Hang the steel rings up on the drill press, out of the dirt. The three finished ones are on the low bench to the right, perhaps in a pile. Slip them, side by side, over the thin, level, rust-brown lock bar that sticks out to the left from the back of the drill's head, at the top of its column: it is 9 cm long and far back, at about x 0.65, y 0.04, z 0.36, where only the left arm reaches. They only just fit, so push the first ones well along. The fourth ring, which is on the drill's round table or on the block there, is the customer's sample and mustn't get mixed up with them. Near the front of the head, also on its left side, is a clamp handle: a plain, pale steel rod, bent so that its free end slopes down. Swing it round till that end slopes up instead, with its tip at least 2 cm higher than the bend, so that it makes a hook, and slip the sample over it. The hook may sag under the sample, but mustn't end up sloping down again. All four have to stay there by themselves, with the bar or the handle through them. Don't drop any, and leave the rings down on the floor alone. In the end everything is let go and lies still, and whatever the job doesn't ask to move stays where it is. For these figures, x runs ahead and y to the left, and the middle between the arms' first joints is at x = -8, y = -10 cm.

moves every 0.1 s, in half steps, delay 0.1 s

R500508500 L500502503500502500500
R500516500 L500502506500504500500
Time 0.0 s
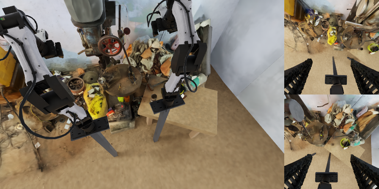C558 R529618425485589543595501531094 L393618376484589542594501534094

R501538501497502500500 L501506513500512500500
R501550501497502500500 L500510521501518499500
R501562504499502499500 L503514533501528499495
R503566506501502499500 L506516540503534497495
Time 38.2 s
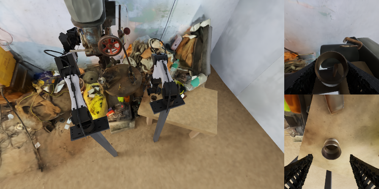C558 R532792433499600501599501516091 L379658498510489599501401489060

R505536479 L536500513500504500490
R504534475494502500500 L539500513500506500490
R504532475494502500500 L539500513
R504526475494502500500 L531500510
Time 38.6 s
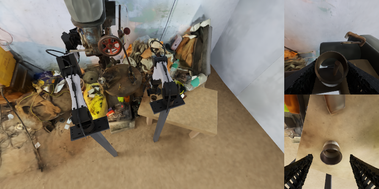C558 R532796433499600502599501516091 L384658499512489599501401489060

R504526475494502500500 L526500508
R504526475494502500500 L522502507500502500490
R504528475494502500500 L519502507
R506528473493502498500 L521504508500502500490
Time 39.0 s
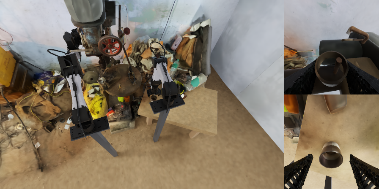C558 R532798433499600502599501516091 L387658500514489598501401489060

R506528473493502498500 L524506508
R504524475494502500500 L522506507
R504522475494502500500 L519502507500502500490
R506518473494502500500 L515502505
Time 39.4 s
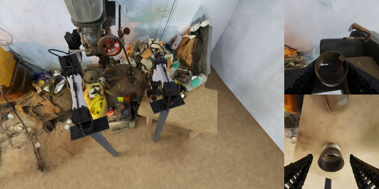C558 R532800433499600502599501516091 L389659500515490598501401490060

R504516475494502500500 L510502505
R504512475494502500500 L510502505
R504512475494502500500 L510502505
R504512475494502500500 L510500505
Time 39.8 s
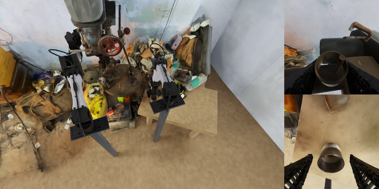C558 R532801433499600502599501516091 L390659500515490598501401489060

R504512475496502498500 L508500503
R504512478 L506500503
R504508483
R502502493
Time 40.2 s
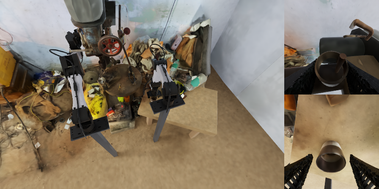C558 R533802430499600500599501516091 L391659501516489598501401489060

hold
hold
hold
R501498501500502500460 L497500500499500499535
R500498500500502500460 L499500499499500499535
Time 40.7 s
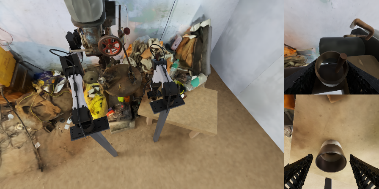C558 R533803430499600500599501516082 L391659501516490598501401489062

R500498500500502500460 L499500499499500499529
R500498500500500500460 L499504499
R500498503500500500460 L499504499
R501498504500500500460 L499504499
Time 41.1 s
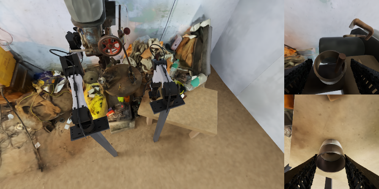C558 R533803429500600499599501515062 L391659501516489598501401489093

R500498503 L499504499
R497480527506500500490 L496504498
R494462554511500501490 L492504497
R494452568514500501490 L490504498
R492440569514500501490 L480504496499496499500
R494434559513500502490 L471504494
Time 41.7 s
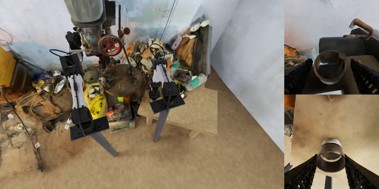C558 R533801430500600499599500515062 L391659501516489598501401489093

R493420546511500501490 L451504488499492499500
R492412536510500502490 L431504484499490499500
R485406525514500504490 L417504480499486499500
R475402523517502507490 L416504479499486499500
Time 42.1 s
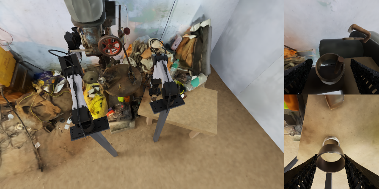C558 R533791430500600498599500515062 L387659500514489598501401489093

R472412528521502508490 L430504482499488499500
R459416529524502511490 L444506480499492499500
R449418524525500513490 L453508478497494497500
R441414521528500516490 L455510474
